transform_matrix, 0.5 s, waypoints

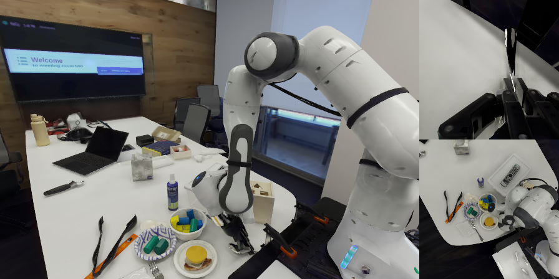R 287 60 15, -43 -40 -81, -67 74 -1, 11. Camera -34 567 641, 71 -63 -33, -66 -75 3
matrix: -0.602 -0.673 -0.429 0.287 -0.544 0.739 -0.397 0.060 0.585 -0.006 -0.811 0.015; gripper: 0.011

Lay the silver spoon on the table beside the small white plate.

matrix: -0.718 -0.459 -0.523 0.321 -0.369 0.888 -0.274 0.083 0.590 -0.004 -0.807 0.038; gripper: 0.000
